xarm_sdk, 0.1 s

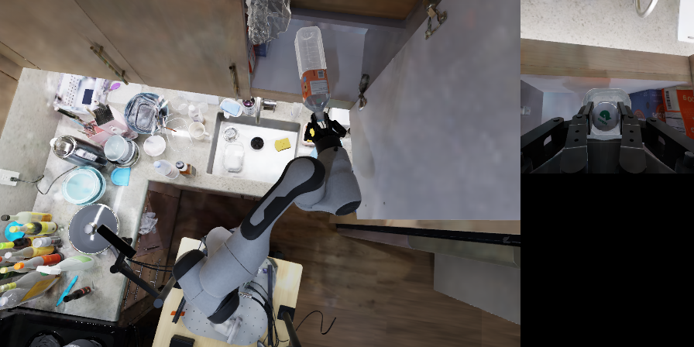R 520 -202 724, 87 29 -40, -31 95 1, 28. Camera 162 -82 1532, 17 4 -99, 21 -98 0
arm.set_servo_cartesian([519.5, -201.7, 723.8, 178.4, 66.3, -163.2])
arm.set_gripper_position(277)

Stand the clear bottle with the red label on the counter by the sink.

arm.set_servo_cartesian([481.6, -218.1, 734.0, 179.8, 64.9, -161.5])
arm.set_gripper_position(1)
